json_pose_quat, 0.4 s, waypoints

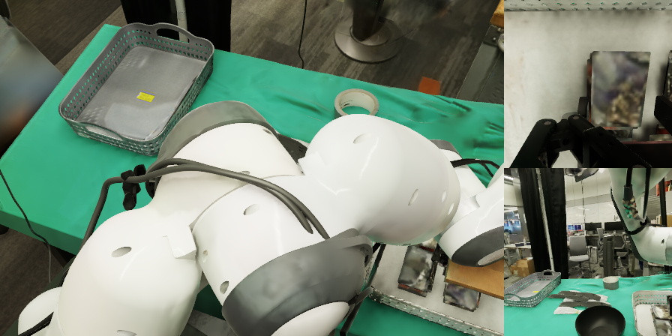R 530 -324 66, 2 -6 -100, -24 97 -6, 64. Camera 10 -227 961, 45 32 -83, 58 -82 0
{"arm": {"position": [0.530, -0.324, 0.066], "rotation": [0.004, -0.122, 0.992, -0.032], "gripper": 0.064}}

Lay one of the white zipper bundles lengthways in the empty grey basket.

{"arm": {"position": [0.530, -0.316, 0.098], "rotation": [0.003, -0.115, 0.993, -0.032]}}
